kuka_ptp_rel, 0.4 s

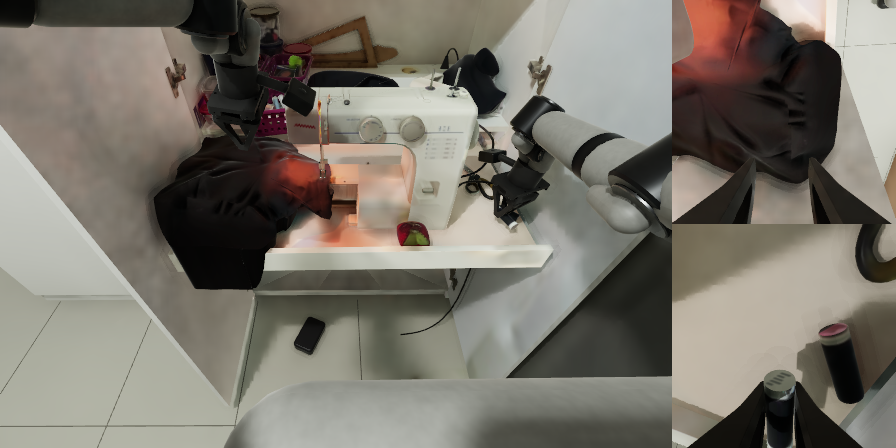R joints -51 16 -26 -39 -14 62 -61, 596 -308 39, 2 10 -99, 40 -91 -8, 17. L joints -96 44 -86 -87 10 29 -68, 549 209 264, 15 12 -98, -99 10 -14, 33. Torso joints 593. Base. Camera 62 61 558, 69 0 -72, -1 -100 -1

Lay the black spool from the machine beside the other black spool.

R: PTP_REL {A1 0.09, A2 -0.03, A3 -0.17, A4 -0.14, A5 0.29, A6 0.00, A7 -0.01}
R: GRIP(0.0)
L: GRIP(33.5)
